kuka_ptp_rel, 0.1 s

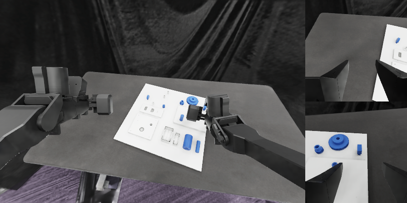R joints 16 105 62 3 21 17, 479 -175 85, 78 -15 -61, -18 -98 0, 61. L joints 4 81 64 -24 0 0, 410 282 195, 75 6 -66, 8 -100 0, 42. Camera 131 31 555, 63 7 -77, 10 -99 -1

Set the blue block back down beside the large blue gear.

END
